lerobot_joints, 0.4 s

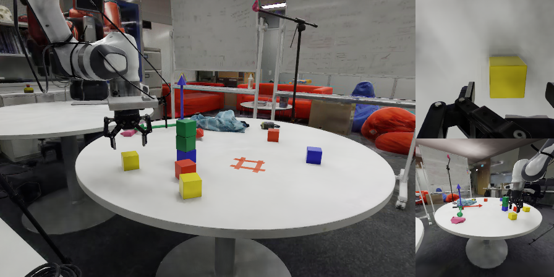R joints 11 16 -2 -134 2 150 -54, 511 81 70, 0 0 -100, -87 49 0, 89. Camera 26 -580 333, 78 56 -28, 59 -81 1
{"j1.pos": 10.9, "j2.pos": 15.6, "j3.pos": -1.8, "j4.pos": -134.0, "j5.pos": 2.3, "j6.pos": 150.1, "j7.pos": -53.9, "grip.pos": 100}

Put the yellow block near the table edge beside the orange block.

{"j1.pos": 10.9, "j2.pos": 21.4, "j3.pos": -1.2, "j4.pos": -133.4, "j5.pos": 1.7, "j6.pos": 155.6, "j7.pos": -54.3, "grip.pos": 96}
